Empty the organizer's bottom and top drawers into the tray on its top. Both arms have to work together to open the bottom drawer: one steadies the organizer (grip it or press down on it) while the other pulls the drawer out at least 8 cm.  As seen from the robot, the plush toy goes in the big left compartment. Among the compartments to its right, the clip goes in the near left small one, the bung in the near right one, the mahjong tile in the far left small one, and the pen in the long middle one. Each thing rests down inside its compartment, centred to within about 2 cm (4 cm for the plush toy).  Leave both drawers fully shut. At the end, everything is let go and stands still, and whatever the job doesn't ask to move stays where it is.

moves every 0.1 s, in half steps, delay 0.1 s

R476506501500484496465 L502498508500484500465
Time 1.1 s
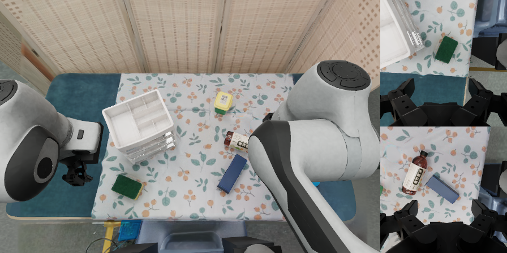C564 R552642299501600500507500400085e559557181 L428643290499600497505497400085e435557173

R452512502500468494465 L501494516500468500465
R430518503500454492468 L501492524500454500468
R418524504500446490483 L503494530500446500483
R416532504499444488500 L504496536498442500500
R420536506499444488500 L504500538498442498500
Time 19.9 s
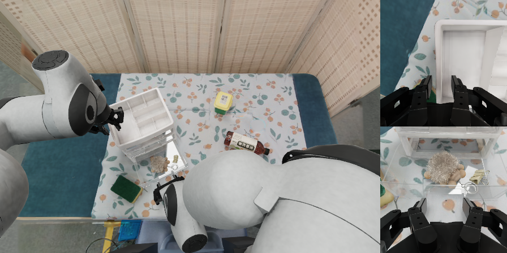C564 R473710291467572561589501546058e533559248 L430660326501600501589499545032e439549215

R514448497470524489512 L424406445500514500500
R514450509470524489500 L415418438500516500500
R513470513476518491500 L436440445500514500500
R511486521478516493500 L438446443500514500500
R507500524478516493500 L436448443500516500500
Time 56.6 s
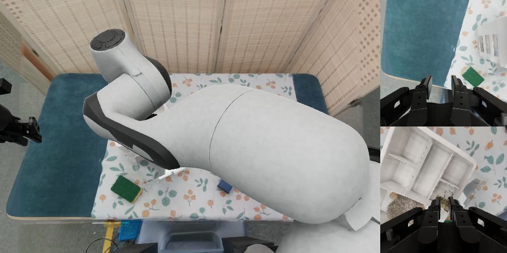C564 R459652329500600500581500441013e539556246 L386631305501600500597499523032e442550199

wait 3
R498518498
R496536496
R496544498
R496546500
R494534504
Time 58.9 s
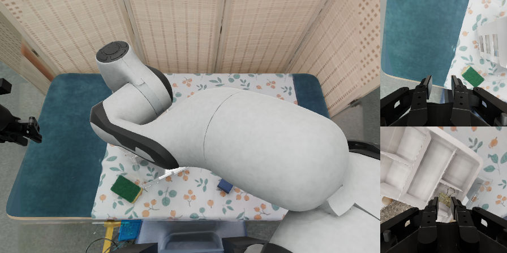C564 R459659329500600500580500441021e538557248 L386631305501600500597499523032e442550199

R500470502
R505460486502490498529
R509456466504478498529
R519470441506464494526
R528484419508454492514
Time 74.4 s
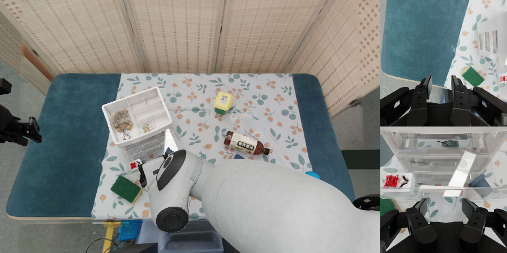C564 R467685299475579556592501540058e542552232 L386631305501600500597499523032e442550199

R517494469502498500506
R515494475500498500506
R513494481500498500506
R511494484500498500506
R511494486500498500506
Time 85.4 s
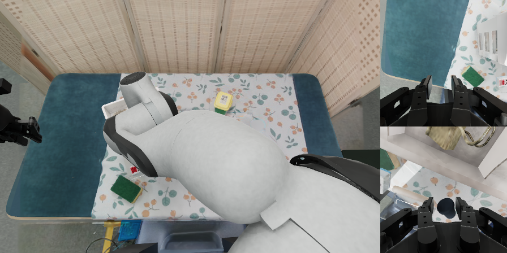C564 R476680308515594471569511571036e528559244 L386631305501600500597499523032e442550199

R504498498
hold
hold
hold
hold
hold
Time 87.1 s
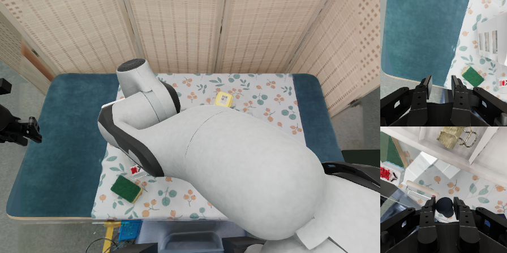C564 R474667310510596473569513571029e533556241 L386631305501600500597499523032e442550199

R498400556528516503490
R491432576528518503490
R484468591528516503490
R484494583522514499490
R484510579518512497490
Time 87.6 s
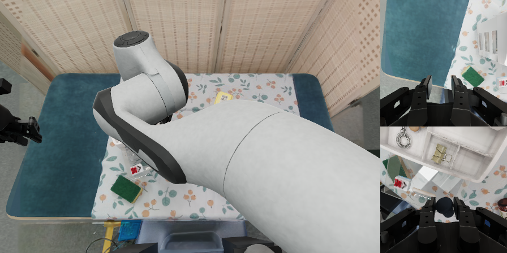C564 R472651319501599487574508567029e541553236 L386631305501600500597499523032e442550199

R483514573514510495490
R481516573512508495490
R481514569512508493490
R483512563510508492490
R483510557510508492490
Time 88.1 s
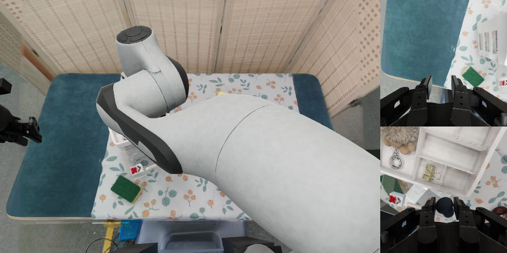C564 R470652327498600494577506564029e539554238 L386631305501600500597499523032e442550199

R486508551508506494490
R488508550508506494490
R490508548508506494490
R490508548508506494490
R490508542506506494490
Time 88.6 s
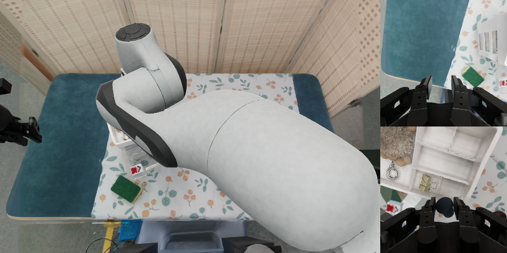C564 R469652332497600497578504563029e537555240 L386631305501600500597499523032e442550199

R490508536506506492490
R493508530504504492490
R493508528504504492490
R493508526504504492490
R493508526504504492490
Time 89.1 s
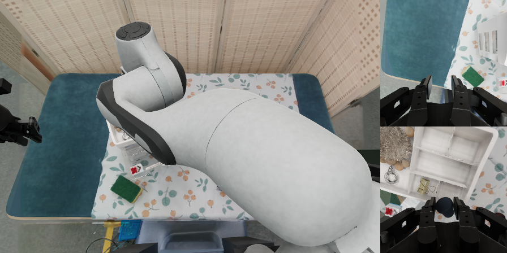C564 R469652334497600498578504562029e536555241 L386631305501600500597499523032e442550199

R493508524504504494490
R493508516
R496504508
hold
R500496496
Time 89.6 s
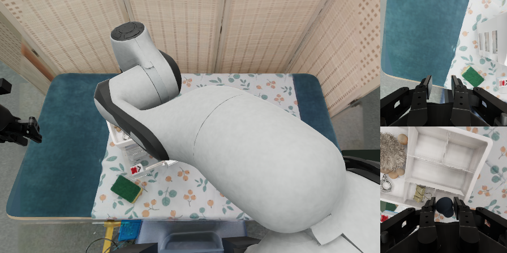C564 R468654337500600500580500561029e533557243 L386631305501600500597499523032e442550199

R502494494
R504494494
R504496494
R504496494
R504496492
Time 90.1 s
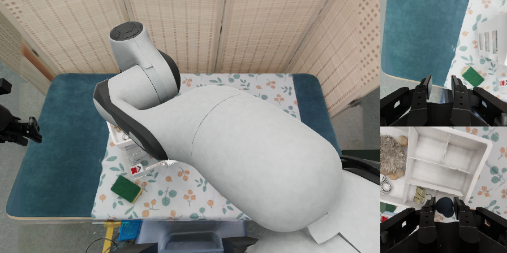C564 R467654338500600501580500561029e533557243 L386631305501600500597499523032e442550199

R504496492
R504496492
R504498492
R504500492
R504502494
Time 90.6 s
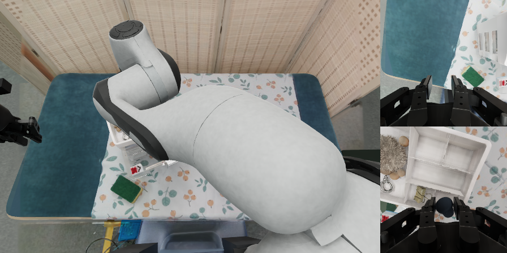C564 R467653337499600501580500561029e533557243 L386631305501600500597499523032e442550199

R504504494
R502504496
hold
hold
hold
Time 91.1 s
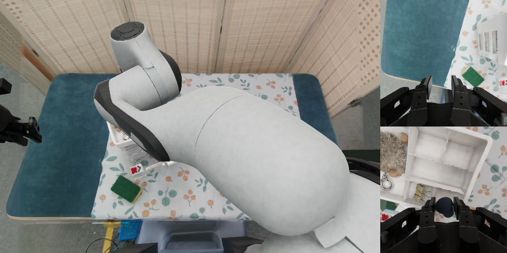C564 R468653337500600500580500561029e534557243 L386631305501600500597499523032e442550199

hold
R502514504500498500490
R504530506498496498490
R504538506
R502542508
R497534514
R495526516
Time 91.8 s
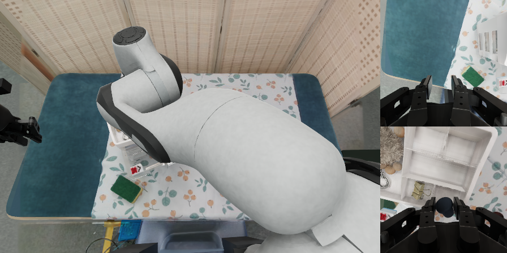C564 R469656335501600499580500561029e534557243 L386631305501600500597499523032e442550199

R493518516
R493514516
R493512516502496502514
R493512516502496502507
R495512514500496502507
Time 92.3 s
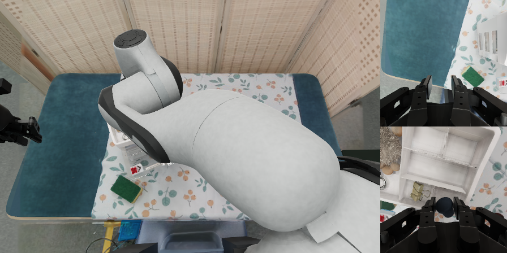C564 R469658336501600499579500561032e533557243 L386631305501600500597499523032e442550199

R495510512
R498506508
R494500506
R492496504
R490492502
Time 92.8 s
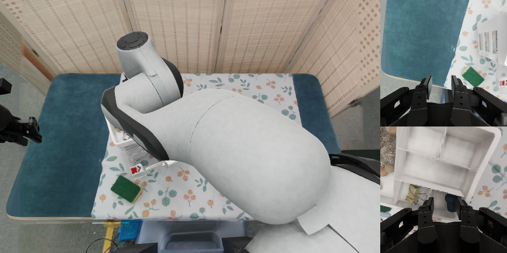C564 R470660337501600500578499562036e532558244 L386631305501600500597499523032e442550199

R492494500
R494496498
R496486498
R496472500
R489462471498506500468
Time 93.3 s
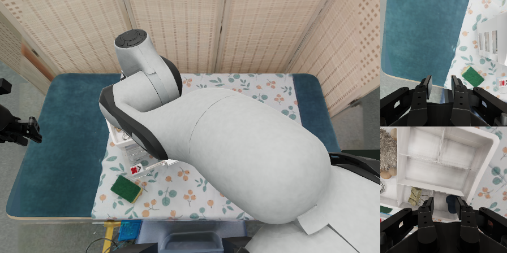C564 R468658338500600500578500563036e532558244 L386631305501600500597499523032e442550199

R482456445498510500468
R483462433498512500471
R484470411500514500487
R488480399500516498500
R493492388500516498500
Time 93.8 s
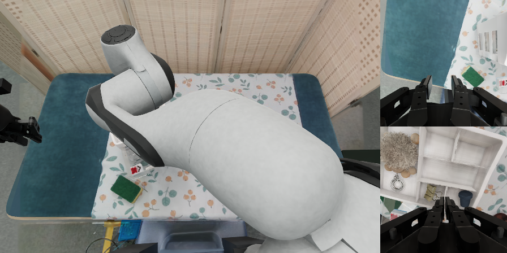C564 R463653332499600499580501559004e533556242 L386631305501600500597499523032e442550199

R497498380500516496500
R499500380502516496496
R501498384504516496514
R501508390506518496500
R499518398508518496500
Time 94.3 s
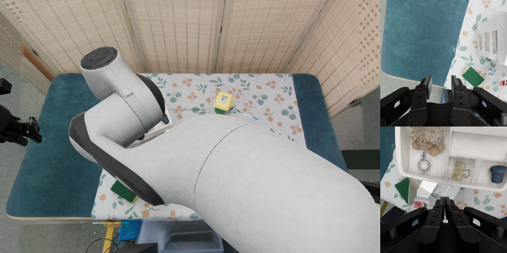C564 R456653313499600496585503552009e537554235 L386631305501600500597499523032e442550199

R500524408508516496489
R507522432508512496486
R510528450508510496488
R513532467510510496500
R513534473510510496500
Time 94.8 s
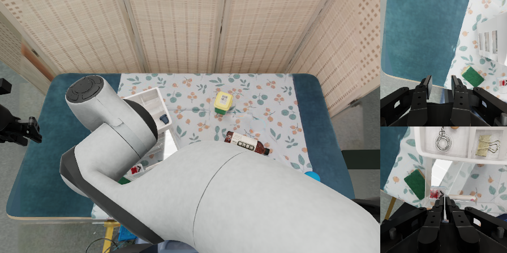C564 R452656300499600495589503546004e539552231 L386631305501600500597499523032e442550199

R513532475508508496500
R511530476508506496496
R511526482508506496514
R509524484508506496500
R509524486508506496500
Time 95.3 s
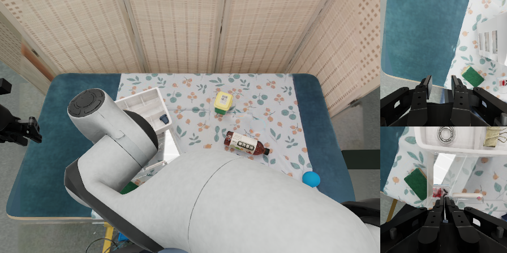C564 R451661296499600496591503542009e538552231 L386631305501600500597499523032e442550199

R509526486508504496489
R509526486508504496486
R511520488506504496488
R510516490506504496500
R512510495506502496500
